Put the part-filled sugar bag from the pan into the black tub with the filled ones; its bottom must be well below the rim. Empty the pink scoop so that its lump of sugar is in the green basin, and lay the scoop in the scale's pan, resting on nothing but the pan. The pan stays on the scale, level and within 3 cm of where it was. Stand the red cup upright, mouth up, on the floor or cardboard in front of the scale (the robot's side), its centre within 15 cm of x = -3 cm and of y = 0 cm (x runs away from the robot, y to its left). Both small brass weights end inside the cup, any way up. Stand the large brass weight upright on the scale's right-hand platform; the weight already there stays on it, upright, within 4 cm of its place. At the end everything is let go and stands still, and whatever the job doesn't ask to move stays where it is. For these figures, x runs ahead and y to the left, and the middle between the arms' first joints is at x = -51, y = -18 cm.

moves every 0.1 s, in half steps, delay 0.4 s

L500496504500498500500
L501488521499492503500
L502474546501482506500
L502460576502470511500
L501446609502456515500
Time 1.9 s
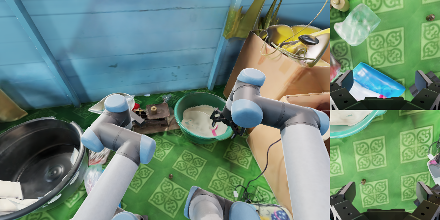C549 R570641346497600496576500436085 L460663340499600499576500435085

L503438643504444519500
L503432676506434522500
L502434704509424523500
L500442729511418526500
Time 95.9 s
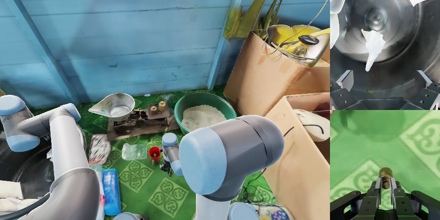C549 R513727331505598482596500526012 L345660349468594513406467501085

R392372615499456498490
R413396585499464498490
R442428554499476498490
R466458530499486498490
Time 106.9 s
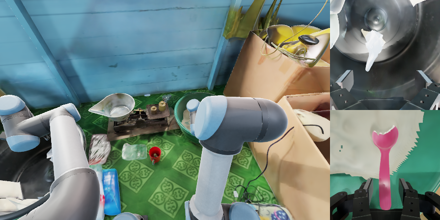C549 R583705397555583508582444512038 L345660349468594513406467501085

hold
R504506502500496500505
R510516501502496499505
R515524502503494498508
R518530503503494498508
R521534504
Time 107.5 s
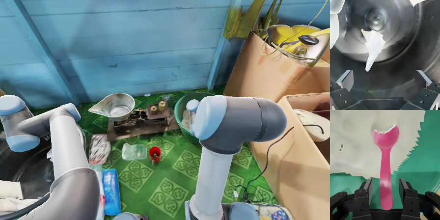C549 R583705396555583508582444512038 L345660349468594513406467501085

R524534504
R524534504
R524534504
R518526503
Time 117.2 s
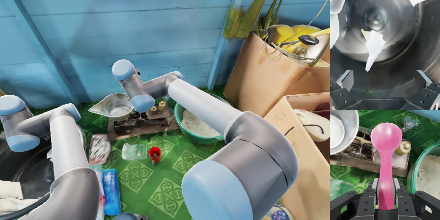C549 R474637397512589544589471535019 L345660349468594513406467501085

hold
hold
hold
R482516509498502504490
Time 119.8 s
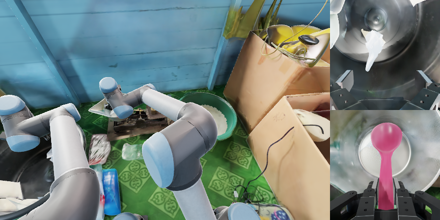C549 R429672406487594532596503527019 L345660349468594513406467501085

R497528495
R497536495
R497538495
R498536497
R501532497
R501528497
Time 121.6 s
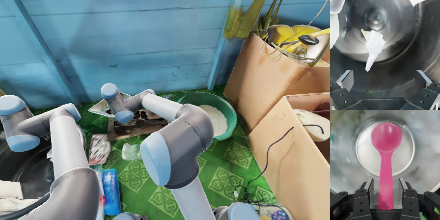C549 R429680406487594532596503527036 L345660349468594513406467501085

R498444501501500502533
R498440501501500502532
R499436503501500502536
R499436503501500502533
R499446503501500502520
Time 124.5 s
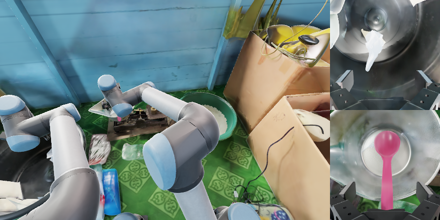C549 R429668404487594532596504527085 L345660349468594513406467501085

R526458412
R516476449
R508486472
R505492485
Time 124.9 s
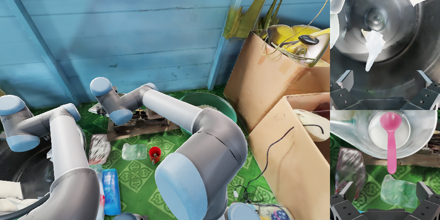C549 R433656382487594532596504527085 L345660349468594513406467501085

R502494492
R501496495
hold
hold
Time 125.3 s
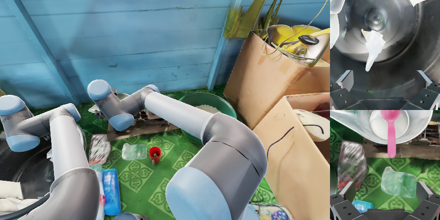C549 R435652374487594532596504527085 L345660349468594513406467501085

hold
hold
hold
hold
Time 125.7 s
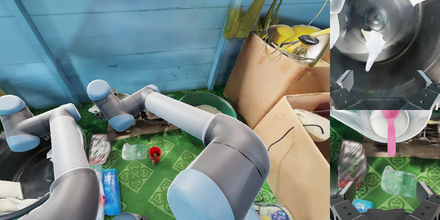C549 R435651373487594532596504527085 L345660349468594513406467501085

hold
hold
hold
hold
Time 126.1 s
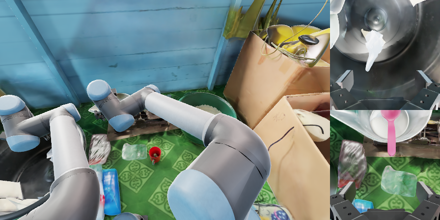C549 R435651373487594532596504527085 L345660349468594513406467501085

hold
hold
hold
hold
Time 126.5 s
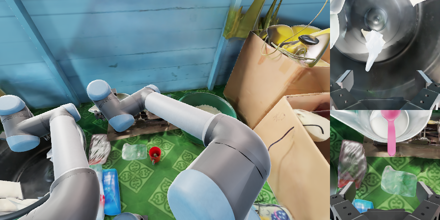C549 R435651373487594532596504527085 L345660349468594513406467501085

hold
hold
hold
hold
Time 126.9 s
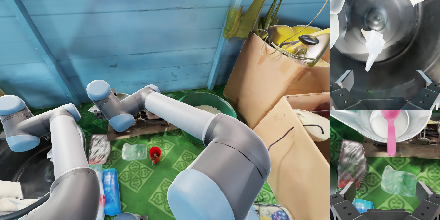C549 R435651373487594532596504527085 L345660349468594513406467501085

done
